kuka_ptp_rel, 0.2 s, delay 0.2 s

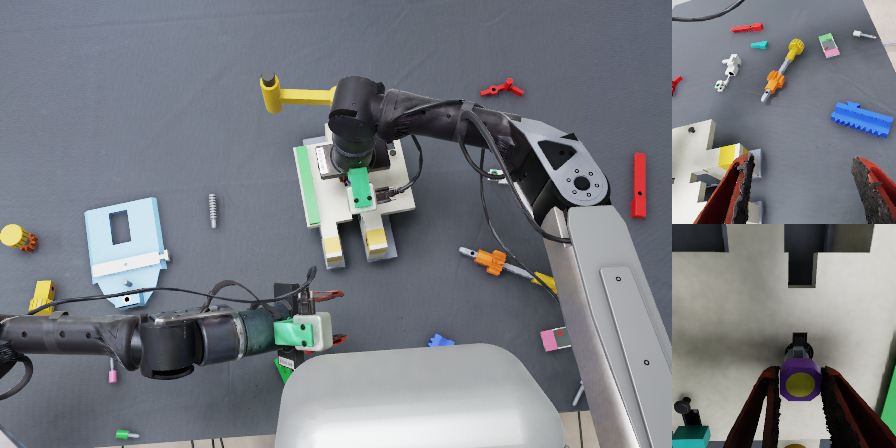R joints 33 177 -106 -7 -88 -114, 497 -12 127, -3 1 -100, -8 100 1, 20. L joints -19 126 -29 47 36 -9, 256 38 229, 11 -86 -50, -96 3 -27, 55. Camera 169 47 1035, 26 -3 -97, -10 -99 0

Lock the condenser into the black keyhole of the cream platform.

R: PTP_REL {A1 -0.29, A2 0.13, A3 -0.31, A4 -0.25, A5 0.12, A6 -0.11}
R: GRIP(0.0)
L: GRIP(55.5)
